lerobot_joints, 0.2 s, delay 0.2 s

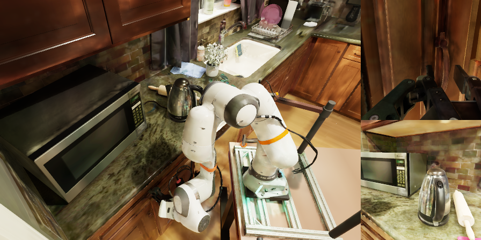R joints 3 34 28 -135 -111 110 70, 522 117 -125, 70 -53 -48, -39 28 -88, 34. Camera 344 591 843, 6 -72 -69, -100 -9 0
{"j1.pos": 3.2, "j2.pos": 33.8, "j3.pos": 27.8, "j4.pos": -135.2, "j5.pos": -110.5, "j6.pos": 109.9, "j7.pos": 70.2, "grip.pos": 39}

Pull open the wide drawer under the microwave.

{"j1.pos": 2.2, "j2.pos": 33.4, "j3.pos": 27.9, "j4.pos": -135.3, "j5.pos": -110.4, "j6.pos": 112.3, "j7.pos": 69.5, "grip.pos": 39}
